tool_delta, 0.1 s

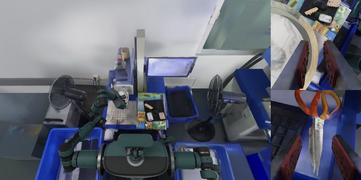R 228 1424 404, -19 70 69, 97 0 26, 33. L -104 979 540, 41 88 23, 49 0 -87, 15. Camera 1490, -2 83 55, 100 2 0

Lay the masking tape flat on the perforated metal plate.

R512502453499493502499 L500500500500500500501
